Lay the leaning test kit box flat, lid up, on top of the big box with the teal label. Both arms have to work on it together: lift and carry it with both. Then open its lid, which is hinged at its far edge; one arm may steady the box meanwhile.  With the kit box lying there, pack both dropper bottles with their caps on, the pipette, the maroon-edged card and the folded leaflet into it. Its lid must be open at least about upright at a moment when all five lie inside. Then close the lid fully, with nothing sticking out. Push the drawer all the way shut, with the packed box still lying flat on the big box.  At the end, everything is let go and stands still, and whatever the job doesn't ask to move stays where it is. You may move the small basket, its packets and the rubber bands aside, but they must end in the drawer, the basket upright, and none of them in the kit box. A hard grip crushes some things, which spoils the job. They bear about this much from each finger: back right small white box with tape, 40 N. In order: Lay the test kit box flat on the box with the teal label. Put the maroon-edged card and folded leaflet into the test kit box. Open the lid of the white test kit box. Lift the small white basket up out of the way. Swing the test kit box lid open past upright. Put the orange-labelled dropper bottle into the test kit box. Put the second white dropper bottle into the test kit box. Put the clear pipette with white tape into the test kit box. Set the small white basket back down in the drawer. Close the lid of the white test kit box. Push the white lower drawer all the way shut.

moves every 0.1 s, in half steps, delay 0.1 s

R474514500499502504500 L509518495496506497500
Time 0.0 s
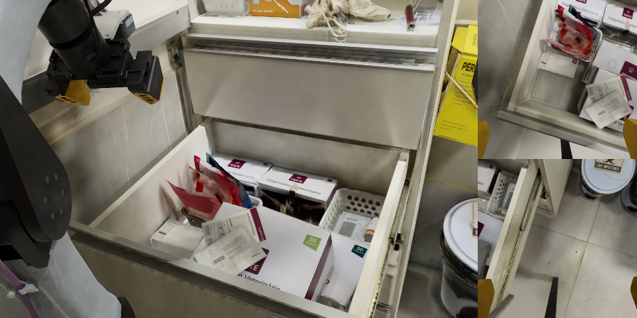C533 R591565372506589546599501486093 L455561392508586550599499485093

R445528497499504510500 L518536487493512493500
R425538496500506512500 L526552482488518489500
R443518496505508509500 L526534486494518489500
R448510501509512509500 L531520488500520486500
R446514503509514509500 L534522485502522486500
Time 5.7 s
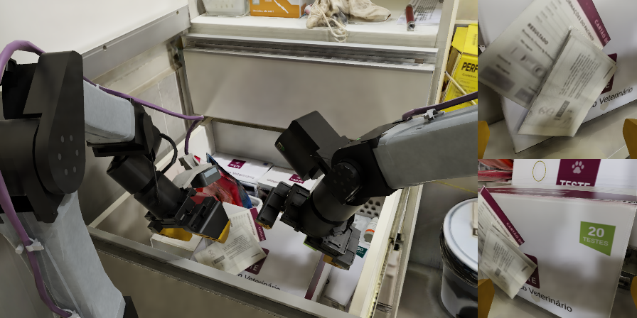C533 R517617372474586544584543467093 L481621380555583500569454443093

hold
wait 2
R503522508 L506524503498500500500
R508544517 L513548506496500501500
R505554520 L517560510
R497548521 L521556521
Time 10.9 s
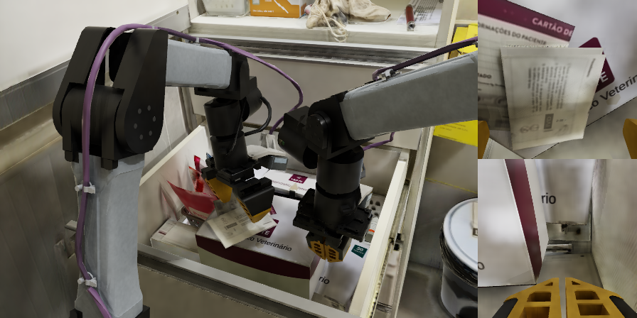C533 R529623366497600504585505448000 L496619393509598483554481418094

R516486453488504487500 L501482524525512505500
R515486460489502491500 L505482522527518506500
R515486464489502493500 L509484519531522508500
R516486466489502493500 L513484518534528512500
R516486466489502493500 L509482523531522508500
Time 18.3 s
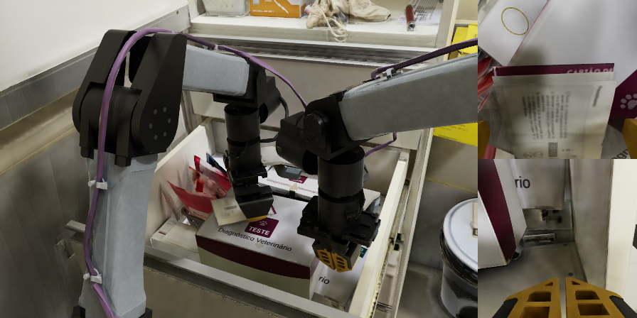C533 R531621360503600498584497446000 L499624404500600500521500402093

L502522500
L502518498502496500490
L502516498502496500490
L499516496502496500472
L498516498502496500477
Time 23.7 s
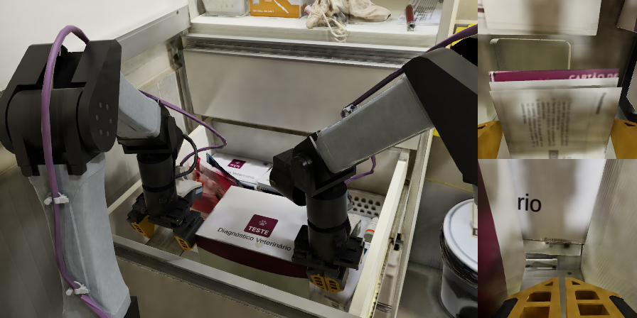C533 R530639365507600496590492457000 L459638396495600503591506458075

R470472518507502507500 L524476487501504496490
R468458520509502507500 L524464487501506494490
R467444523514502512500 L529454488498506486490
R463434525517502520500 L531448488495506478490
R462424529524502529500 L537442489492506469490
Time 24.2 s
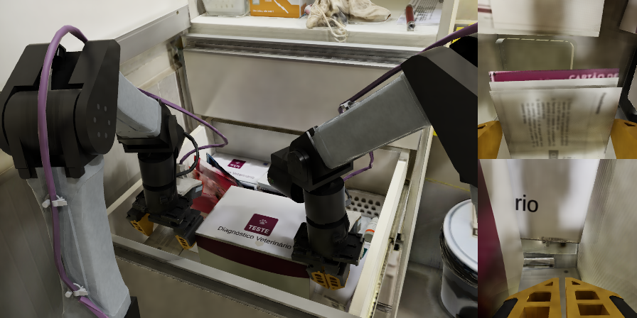C533 R530637365509600495590490457000 L459636396493600504591508459075

R460412536527502537500 L543434492491506461490
R463410539527502537500 L548430496492506459490
R467416537525500535500 L550430495493508461490
R471420538520498528500 L546426500494508469490
R473418542517498522500 L545422504497508474490
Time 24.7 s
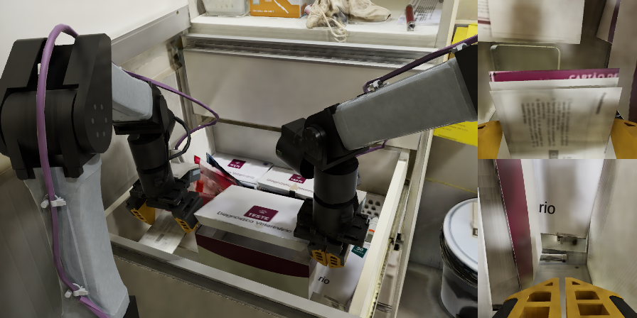C533 R530626369498600506589504455000 L462628399506600502592495460075

R478414547515498518500 L545420508499508478490
R482412549514498516500 L547424506497508478490
R487414550514496514500 L549430505495508480490
R489418550514496514500 L552434509493508481490
R491426550514496512500 L554446509492508483490
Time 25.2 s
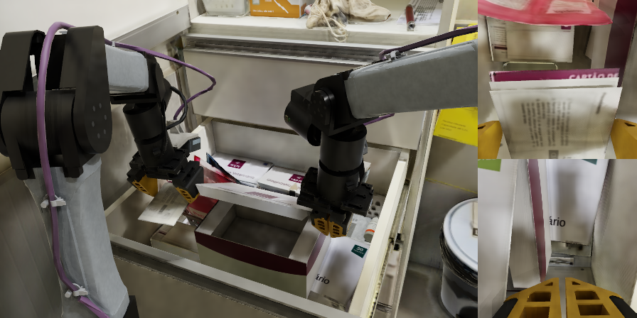C533 R531616376496599510589508454000 L464617406510599508591494459075

R492436547512496511500 L555456507490508483490
R491448542509494509500 L550468499488506485490
R489458536507494509500 L548472498488506485490
R483466526507494509500 L543480488488506485490
R478472519507494509500 L540486481488506485490
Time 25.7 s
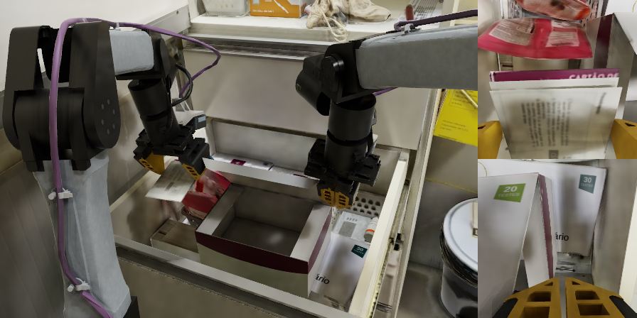C533 R535609382496599514588510454000 L468610413512599509591493458075

R485480508505496507500 L530488484490506489490
R492484501503496504500 L521486491493506493490
R492484501503496504500 L521486493493506493490
R499486496500496500500 L516484498496506497490
R503486496500498498500 L510484501498506500490
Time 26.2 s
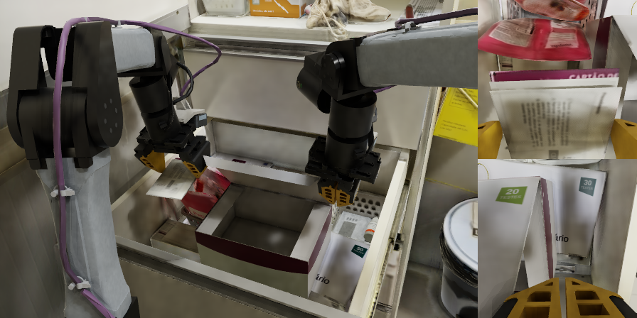C533 R535609383496599514589510455000 L468610413512599508591492459075

R507488491499498496500 L504484503
R507488491 L502486500498506502490
R511488488497498494500 L498486500499506504490
R514486484495498493500 L494486499499506506490
R518486481495498491500 L490484501501506508490
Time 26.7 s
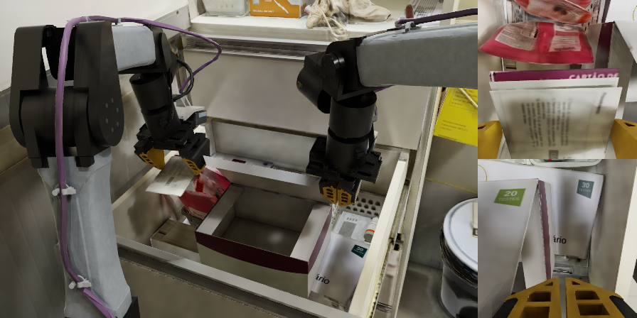C533 R536609383498599514589508456000 L467609414511599509591494459075

R516486484495500493500 L492484501501506508490
R513484488497500494500 L494486499501506504490
R509484491 L498486500500506502490
R505484491 L502486500500506502490
R503484494 L504486499500506500490
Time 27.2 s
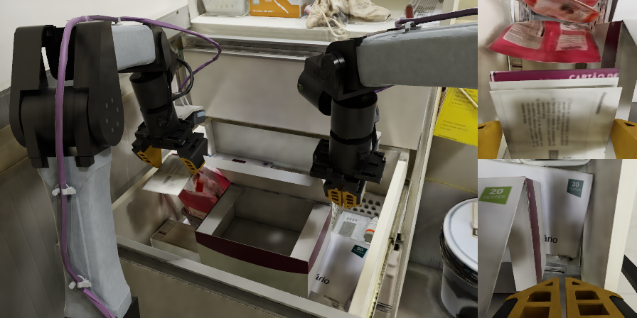C533 R537609381502599512590504456000 L466609415508599510591497459075

R503484494 L502486500500506500490
R501484496 L502486500500506500490
R500484498 L504488497498506500490
R500488500 L503494494
R500492500 L501500494
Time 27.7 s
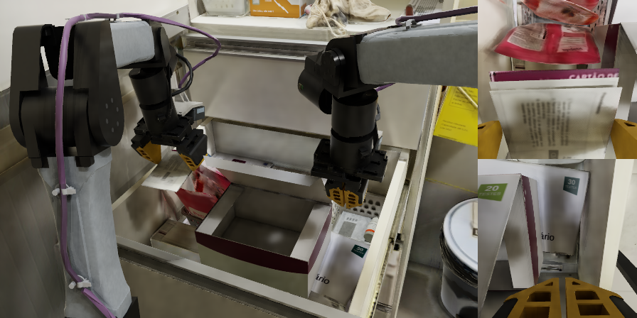C533 R538608381503599511590502456000 L466607415508599511591497458075

R500492500 L501504494
R498492500 L502504498
R498492502
R498494502
R498496502
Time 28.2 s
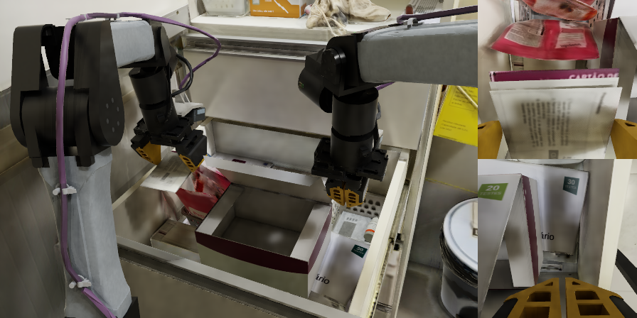C533 R538607380502599511590503456000 L466607415508599509590497457075

hold
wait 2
R522506499505500507530 L494502489510500499490
R544510498512502516530 L484506474520498497490
R561508506520508528520 L477508463528498496490
R557506521527510537500 L473490467540498495490
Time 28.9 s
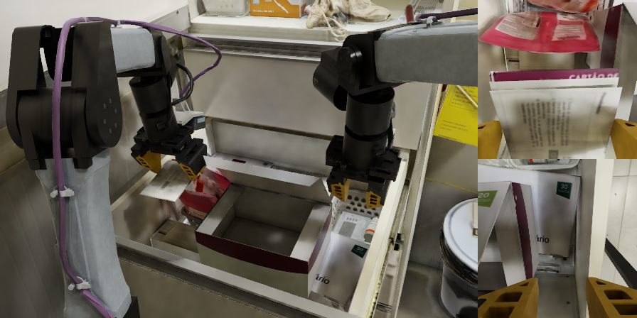C533 R544607379500599514588506454029 L466611410508599507590496456075

R526524555528508528500 L472476490548496494490
R500546577524504517500 L475478495547498492490
R481558583519500507500 L480484503541498492490
R475574584514500498500 L494488503537498491490
R473584580509502491500 L505486505535500491490
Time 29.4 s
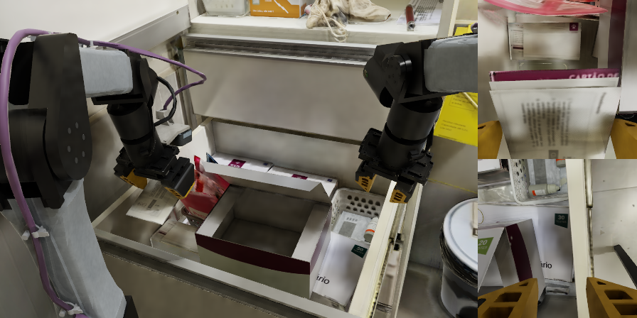C533 R552610388494596528583520449029 L460612401508597523590503457075

R471588583508504485500 L512484502533500491490
R477566568507504489500 L511480509529500492490
R482556575510508487500 L520480513525498491490
R481552583514510484500 L530482516521498491490
R476566592513510480500 L540484511517498492490
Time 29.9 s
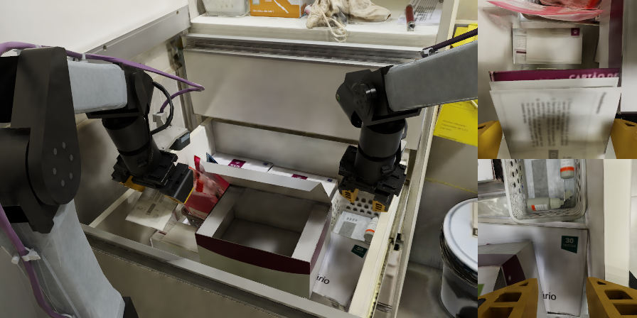C533 R549621397502596527585512449029 L461612400509595531590506457075

R481562569510508485500 L532484510515496492490
R492566564508506487500 L517484510515494492490
R501568566508504485500 L506484511515492494490
R501570570508504487500 L504484512515494494490
R509582563506498487500 L503484510515494494490
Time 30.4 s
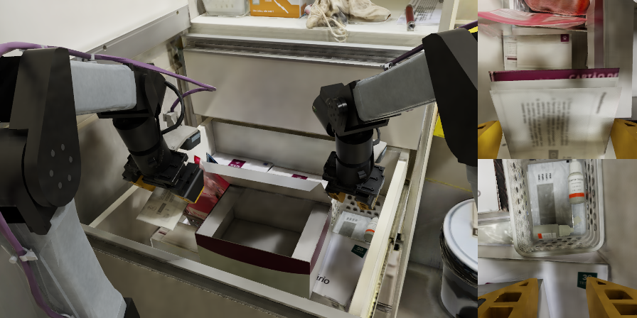C533 R548630408513595529585505447029 L465612400510595531590505456075

R517578552505494489500 L503484510515494494490
R519572550505492489500 L503484510513496494490
R516554542505494493500 L503488510510496497490
R515550538505494493500 L503496508506498497490
R513548535503494496500
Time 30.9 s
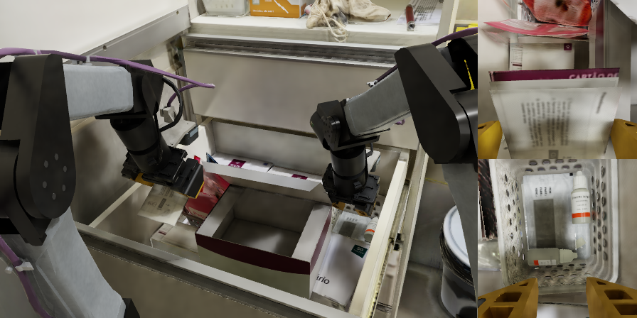C533 R550640414518594529586499450029 L466609401511592537591506459075

R513550535503494496500
R512552529501496496500
R511550525501496496500
R509548523501496496500
R509546523501496496500
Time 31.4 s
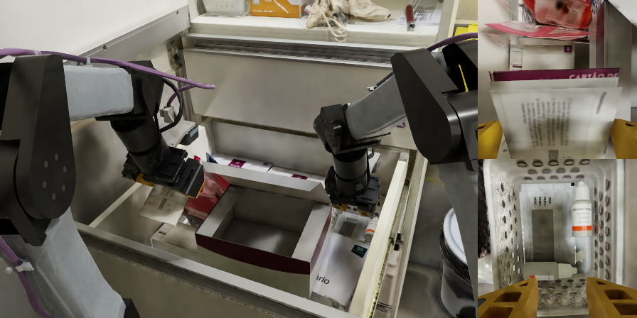C533 R552643417519594530588498452029 L466610401511592538591506459075

R511546523
R509544521
R506540517
R504538516
R504536514
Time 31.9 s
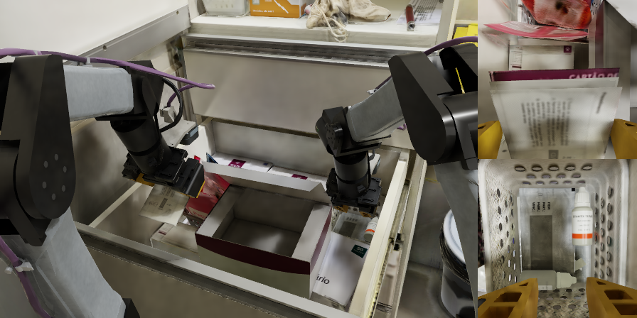C533 R553645419519594530588497454029 L466610401511592538591506459074

R504536514
R504536512
R504536512
R503530508
R503516506
R501502506
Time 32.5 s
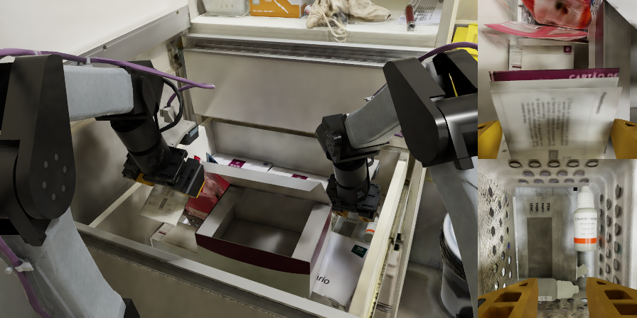C533 R554650420520593530589496454029 L466610401511592538591506459074

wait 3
R501502496
R499502496
hold
hold
R499502496
hold
hold
R499528496500498498500 L500500498500500500504
R499554496
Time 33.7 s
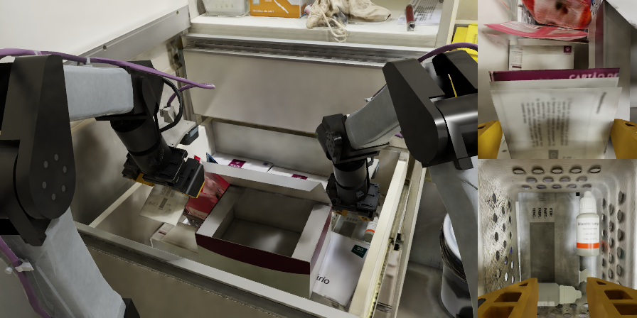C533 R554650421520593532588497454029 L466610401511592538591506459075

R499570496
R499578492
R497550494
R496522501
R496504503504500499540
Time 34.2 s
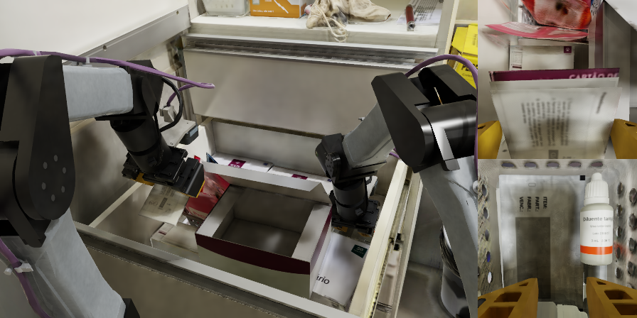C533 R554660420520593530589495454029 L466609401511592538591506459075

R496500501502500500540
R497502496500500500531
R497504496500500500525
R497504496500500500525
R497502496500500500525
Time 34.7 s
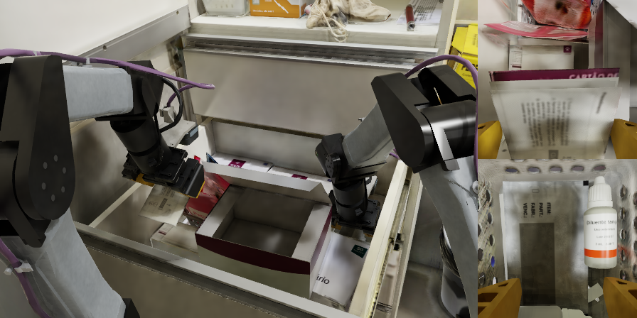C533 R554660421520593531589496454053 L466610401511592538591506459075

R501472496502500500525
R504442497504500497525
R503436496504500497525
R501408494506500497525
R497382492509500495525
R497390492507500495525
R492388485507500495525
R487392478505500495525
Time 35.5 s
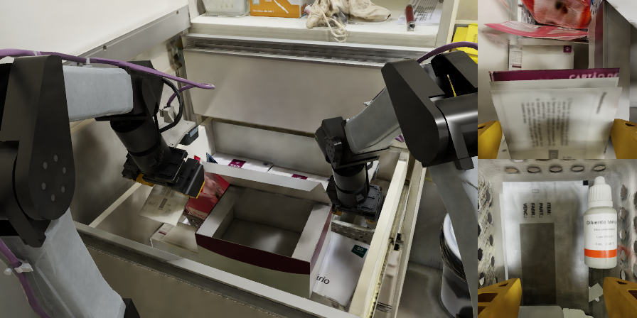C533 R554649421521591535588497454053 L466610401511592538591506459075

R487408476503500496525
R482402470504500497525
R479398463504500499525
R478390455502500500525
R473382451502502500525
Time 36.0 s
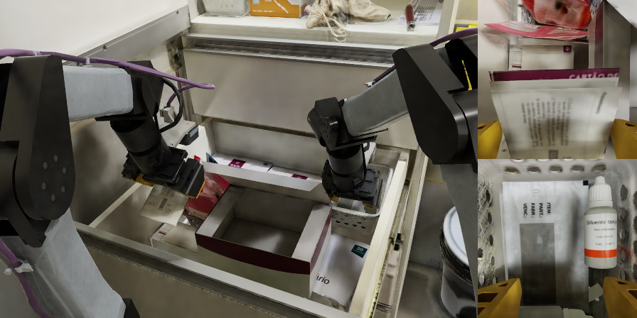C533 R550634417522590536590496456053 L466610401511592538591506459075

R487382449504506501525
R500382452506510503525
R510384458509512505525
R516384457509514507525 L505498505
R520386455509516507525 L510498511501498496500
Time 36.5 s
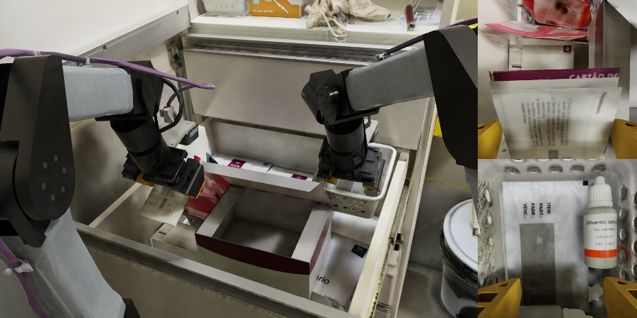C533 R548620410522590538589498454053 L466610401511592538591506459075

R524384454509516509525 L512496516503498496500
R532392441502514512525 L519480536503498496500
R537402430494512515525 L525466553
R538414426488510518525 L527456565
R535438417479504521525 L530456575
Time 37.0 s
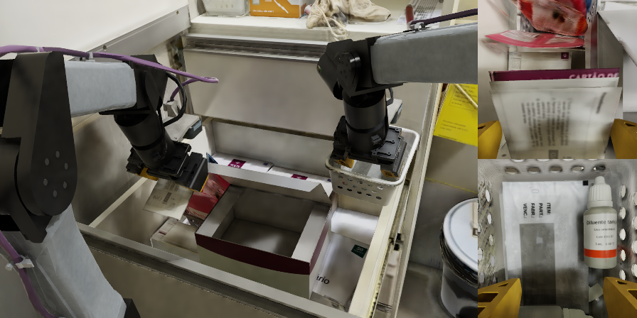C533 R554606402522591536585500448053 L468607405513591540591505458075

R530456407471498524525 L530464575
R519466419473494522525 L524478561494496501500
R511474418469490522525 L525486565494494501500
R501478417467488525525 L525492567494494503500
R497476430473490522525 L521496564494494503500
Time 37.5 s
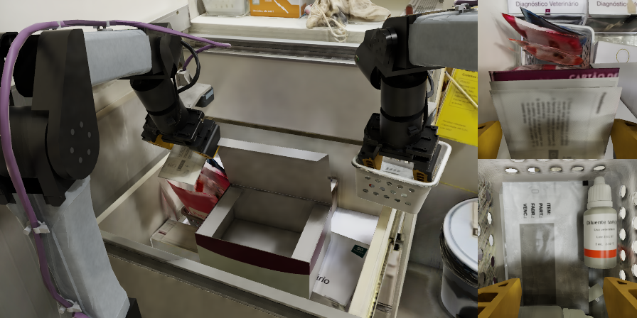C533 R561604389512598518584499446053 L475599419515590541590504458075

R492474428473492522525 L524504569496494503500
R486474425471492524525 L524510573495494505500
R485472433475492522525 L519512568497494504500
R476470427484494516525 L510512545497494504500
R465468418491494511525 L499512520497494504500
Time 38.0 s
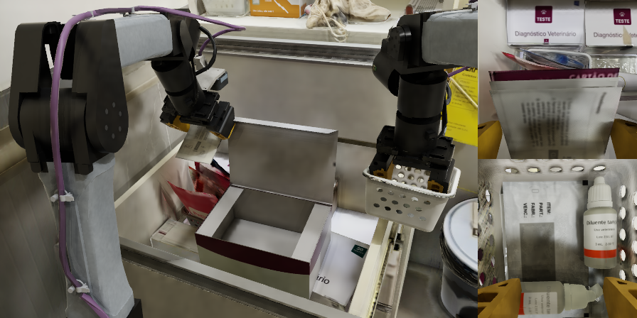C533 R562605380505600503586498448053 L480598430516590540590503457075

R457470405495494509525 L490508503497494506500
R451472394493496509525 L485508494499494506500
R441480407502498502525 L473510467499494504500
R435486420510500497525 L464510440499494504500
R439490436513502494525 L462496443503494504500
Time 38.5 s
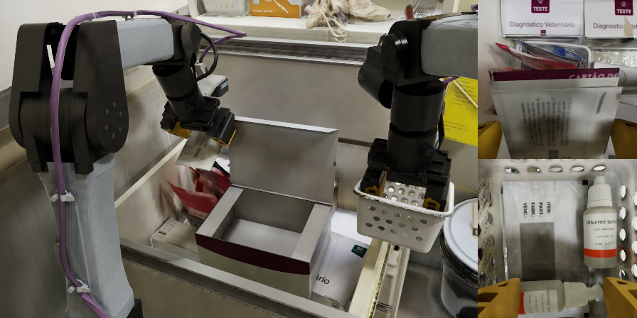C533 R553603367504600504589498455053 L480602425515592536590502457075

R441488453525506489525 L469480480510494503500
R447490467531510488525 L481482507510496503500
R448490473533508488525 L484494516508496503500
R472486486525512493525 L486500516506496503500
R481486493524514495525 L486500516506496503500
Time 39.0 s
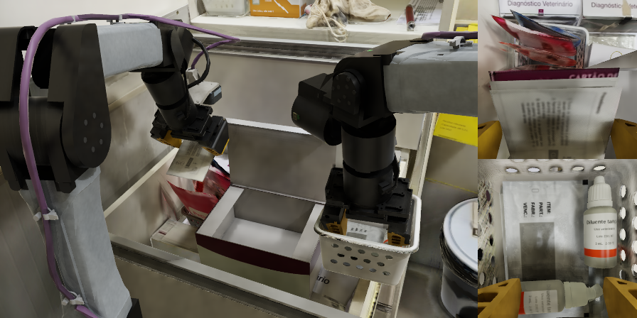C533 R538605357513598515592495460053 L477600418515592536591502458075

R485486492524512495525 L486496518506496503500
R480488487522508495525 L486496518506498503500
R482486486520506495525 L490498513504498503500
R489486491518508498525 L493498509
R493488493516508496525 L497500506
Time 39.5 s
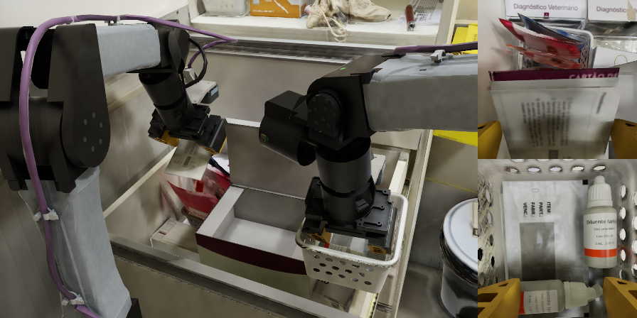C533 R534605356516596524591495458053 L476600420514591539591503460075

R495490491514506496525
R493490491512504496525
R495492491510504497525
R499494494508504497525
R503494496506506497525
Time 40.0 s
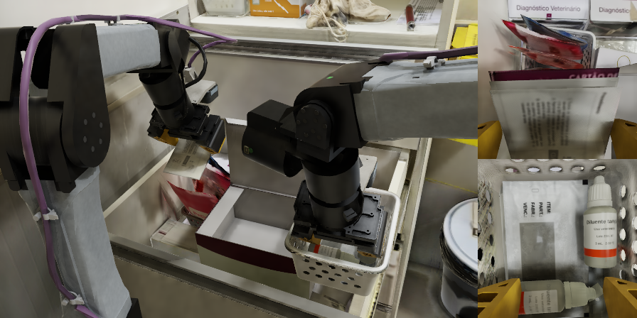C533 R531604355518594530590497458053 L475600420513591539591504459075

R506496497504504497525
R505496495504504497525
R505496495502502498525
R507496495502502498525
R507496495502502498525
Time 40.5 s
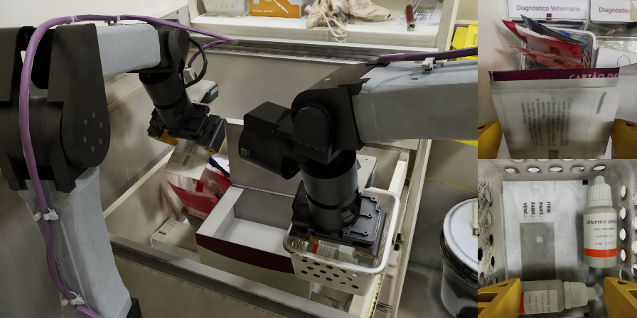C533 R530604355518593532590497456053 L475600420513591539591504459075

R507496495500502498525
R505496495500500498525
R505496495500500498525
R505496495500500498525
R505498495498500498525
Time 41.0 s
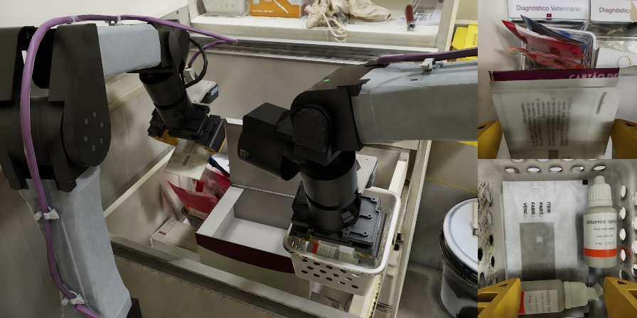C533 R531604355519593533590498456053 L475600420513591539591504459075

R507498495498500498525
R506498497498500498525
R504498497500500500525
R502496500500500500525
R502498500500500500525
